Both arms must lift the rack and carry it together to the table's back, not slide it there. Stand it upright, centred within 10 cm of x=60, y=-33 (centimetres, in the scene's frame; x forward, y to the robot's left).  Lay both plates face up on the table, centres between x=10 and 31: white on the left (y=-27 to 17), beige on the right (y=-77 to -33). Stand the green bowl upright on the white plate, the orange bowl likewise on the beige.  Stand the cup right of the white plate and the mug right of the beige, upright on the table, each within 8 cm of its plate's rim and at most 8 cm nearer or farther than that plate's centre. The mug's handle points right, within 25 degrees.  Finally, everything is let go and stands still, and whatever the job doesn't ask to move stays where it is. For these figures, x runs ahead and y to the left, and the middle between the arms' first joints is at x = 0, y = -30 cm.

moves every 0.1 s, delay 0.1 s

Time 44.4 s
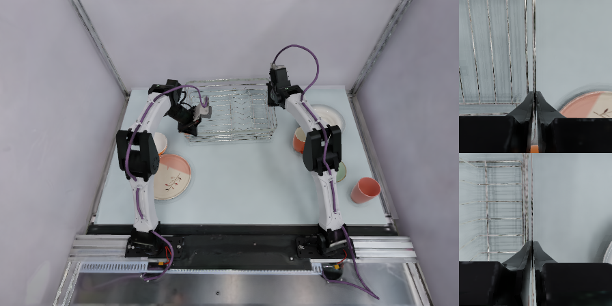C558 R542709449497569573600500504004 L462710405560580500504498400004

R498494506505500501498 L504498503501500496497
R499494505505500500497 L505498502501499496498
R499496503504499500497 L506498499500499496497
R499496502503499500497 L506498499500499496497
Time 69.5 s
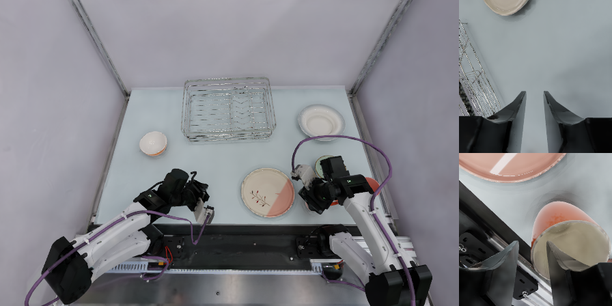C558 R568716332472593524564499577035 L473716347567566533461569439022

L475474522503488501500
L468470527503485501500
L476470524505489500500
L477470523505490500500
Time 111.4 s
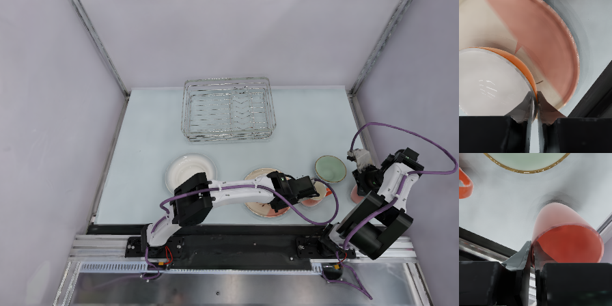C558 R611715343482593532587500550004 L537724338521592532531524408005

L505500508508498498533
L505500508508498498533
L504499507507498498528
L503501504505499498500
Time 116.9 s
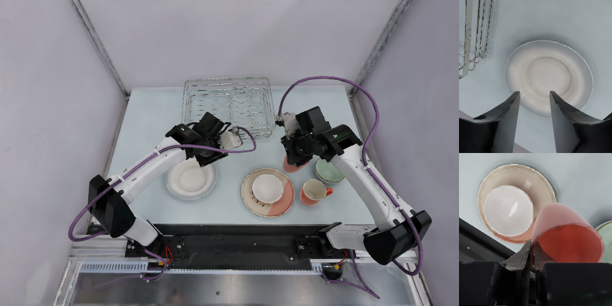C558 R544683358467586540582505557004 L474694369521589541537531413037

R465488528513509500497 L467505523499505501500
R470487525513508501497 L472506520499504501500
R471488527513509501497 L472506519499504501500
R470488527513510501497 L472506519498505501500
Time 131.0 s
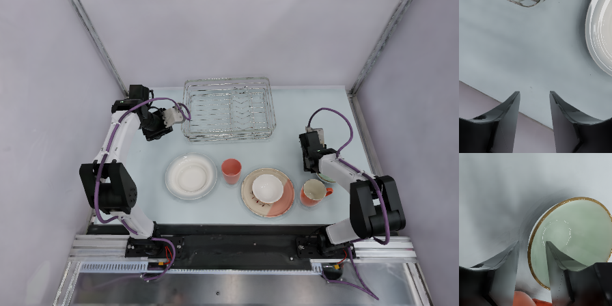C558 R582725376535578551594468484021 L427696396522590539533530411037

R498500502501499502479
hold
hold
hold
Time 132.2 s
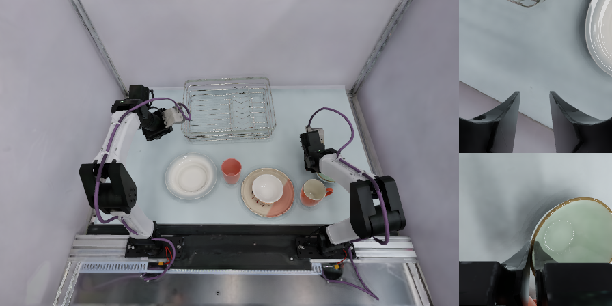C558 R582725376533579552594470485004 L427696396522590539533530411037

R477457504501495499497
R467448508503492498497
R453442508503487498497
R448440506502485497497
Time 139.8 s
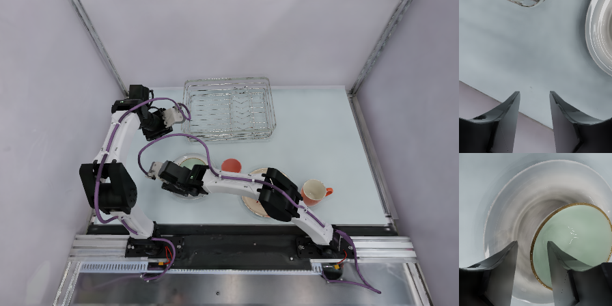C558 R448722355453578542532470590037 L427696396522590539533530411037

R501502499
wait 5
R499494497
R498488495
R497473491
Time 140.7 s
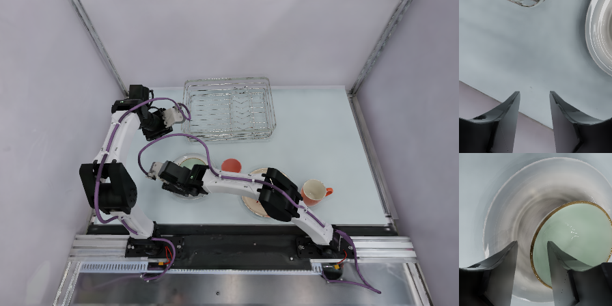C558 R449722355454578542531470590037 L427696396522590539533530411037

R496461488
R500459484
R505464481
R522476480499501497500
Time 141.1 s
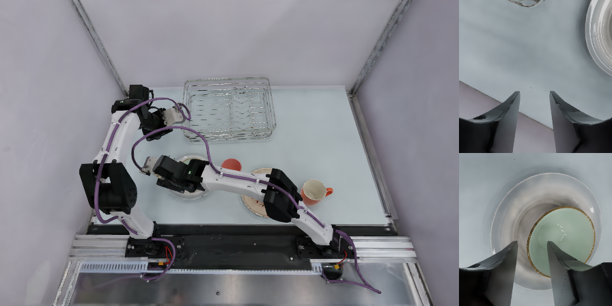C558 R446711354452577542531470590037 L427696396522590539533530411037

R534477482499502497500
R543469482
R545460483501503503500
R539457484502502506500
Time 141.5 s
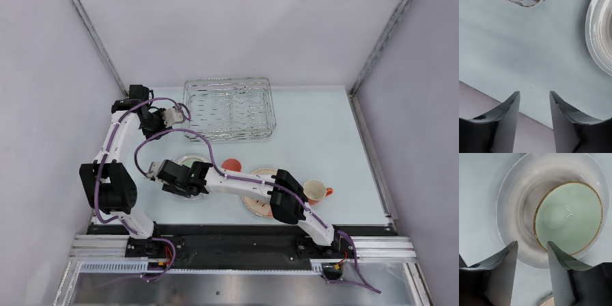C558 R455710349458581540529470591037 L427696396522590539533530411037

R528464488502502506500
R521473489502502505500
R517481491502502504500
R518486490501502503500
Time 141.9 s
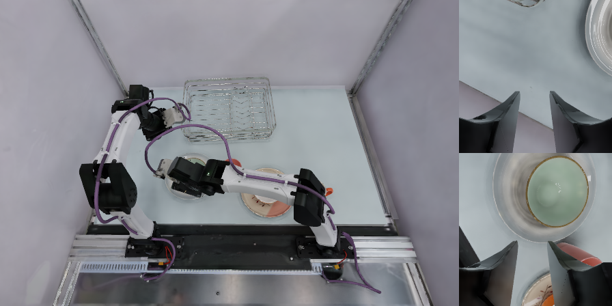C558 R464702346456580541530470591037 L427696396522590539533530411037

R517483491501502504500
R514479493502502505500
R511480494502502505500
R511482494502501504500
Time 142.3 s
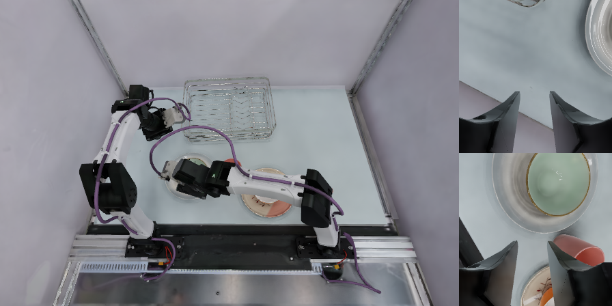C558 R468701344457581541530470591037 L427696396522590539533530411037

R511485493501501504500
R513486493501501503500
R512485493501501503500
R509485494501501504500
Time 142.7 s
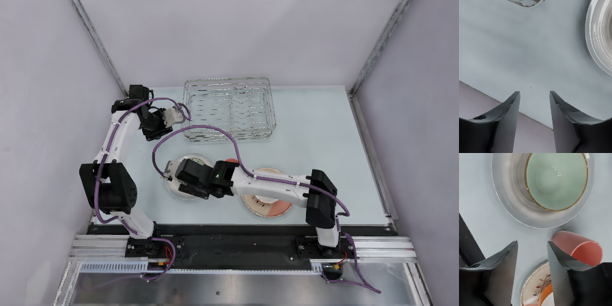C558 R470699344456580541530470591037 L427696396522590539533530411037

R508487494501501503500
R507490494501501503500
R507491495501501503500
R507491495501501503500
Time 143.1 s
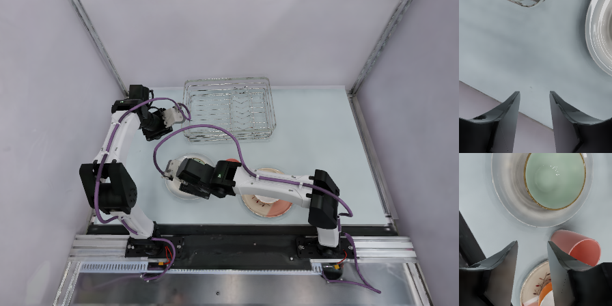C558 R470698343456580541530470591037 L427696396522590539533530411037

R506489495501501503500
R503487497501501504500
R500490498501501503500
R500497500
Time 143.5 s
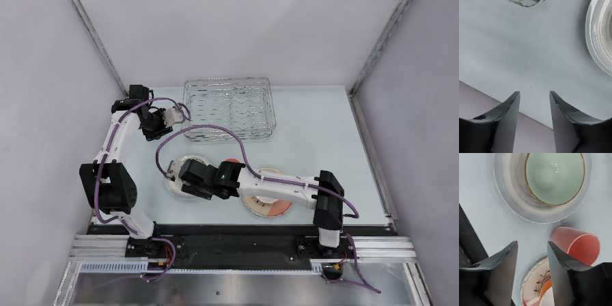C558 R472696342454579541531470590037 L427696396522590539533530411037

R499503501
R499505501
R499505501
R499505501
R499505500
R499504500
R499504500
R499504500
R499504501
R499504500
R499504500
R499503500
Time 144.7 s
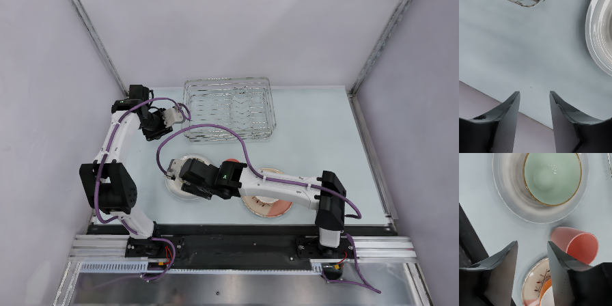C558 R472695342454578542532470590037 L427696396522590539533530411037

hold
hold
hold
hold
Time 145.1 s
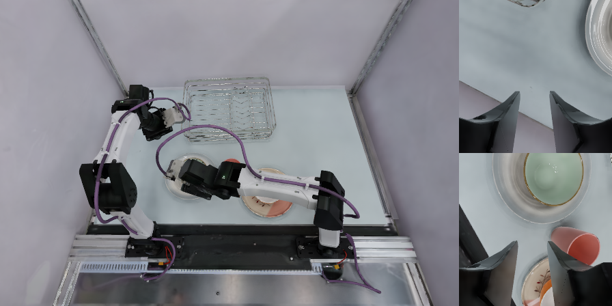C558 R472696342455579542532470590037 L427696396522590539533530411037

hold
hold
hold
hold
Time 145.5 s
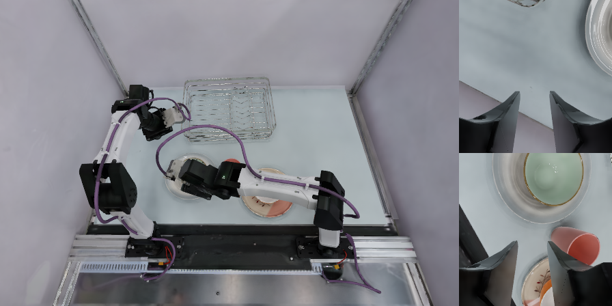C558 R472696342455579542532470590037 L427696396522590539533530411037

done
